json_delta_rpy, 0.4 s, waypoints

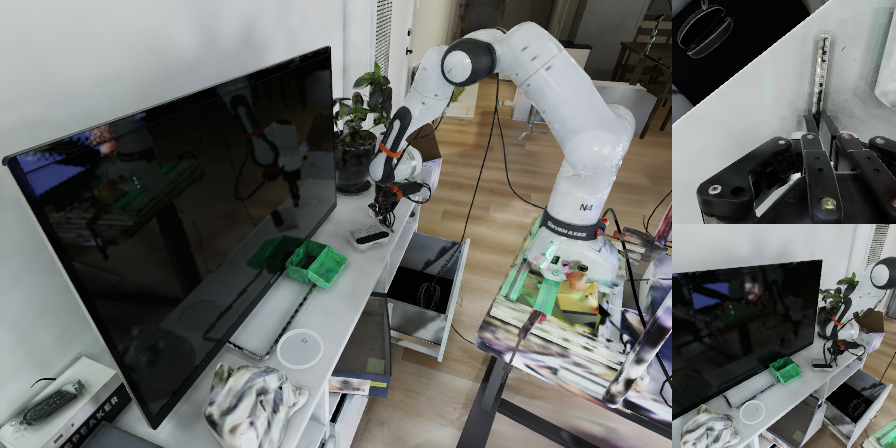R 562 -110 523, 0 0 -100, 41 91 0, 10. Camera 12 960 1301, 49 -67 -56, -81 -58 0

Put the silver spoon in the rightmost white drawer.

{"arm": {"position": {"x": 3.1, "y": -0.9, "z": 10.1}, "rotation": {"roll": -0.1, "pitch": -0.4, "yaw": -0.4}, "grip": 0.00}}
